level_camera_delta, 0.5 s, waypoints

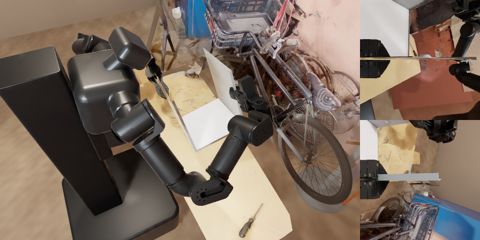R 236 760 798, -24 43 87, 89 -26 38, 3. L -73 900 901, 45 33 -83, -89 26 -38, 3. Camera 1114, 0 77 64, 100 0 0

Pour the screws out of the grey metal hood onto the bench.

R511520476506502507497 L505496487505502506497
